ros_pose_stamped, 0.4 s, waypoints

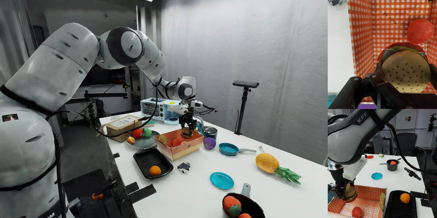R 686 137 117, -3 -1 -100, 8 100 -2, 70. Camera 107 -411 486, 57 78 -26, 80 -60 -3
pose: {position: {x: 0.6857, y: 0.1374, z: 0.1174}, orientation: {x: -0.040, y: -0.999, z: 0.008, w: 0.015}}
gripper: {position: 0.0697}

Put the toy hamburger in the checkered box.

pose: {position: {x: 0.6913, y: 0.1383, z: 0.0694}, orientation: {x: -0.042, y: -0.999, z: 0.001, w: 0.000}}
gripper: {position: 0.0299}
